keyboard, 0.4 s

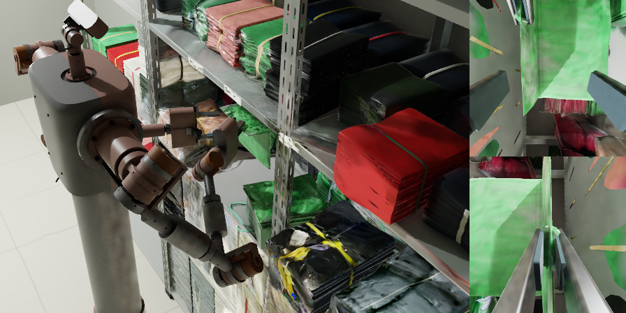R 21 1035 1633, 42 0 91, 0 -100 0, 9. L -63 1067 1691, 98 0 18, 0 100 0, 78. Camera 1378, 0 58 82, 100 0 0

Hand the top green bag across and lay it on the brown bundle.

R> x9 L> d24 r16 w5 x10
